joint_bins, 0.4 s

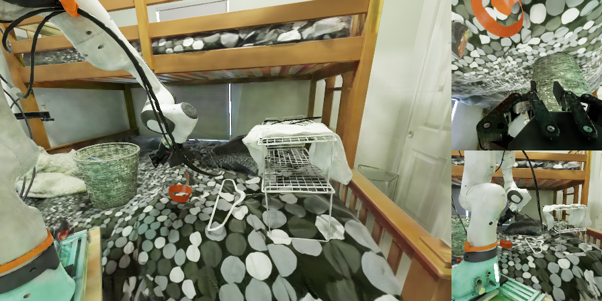R joints -7 2 33 -140 62 130 -131, 371 331 235, -22 67 -71, -95 -32 0, 34. Camera 205 -492 523, 52 81 -29, 83 -55 -4

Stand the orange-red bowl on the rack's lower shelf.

117 172 117 140 147 129 90 98
